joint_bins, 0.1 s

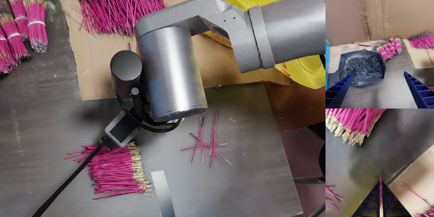R joints -85 -17 95 -73 -77 65 -125, 344 5 15, 0 0 -100, 90 44 0, 7. L joints 24 36 28 -142 55 58 97, 352 328 237, 81 -20 -56, -26 -97 -3, 103. Camera 226 141 715, 13 -21 -97, -37 -92 15

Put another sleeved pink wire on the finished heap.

128 128 128 129 128 128 127 16 128 128 128 128 128 128 128 255
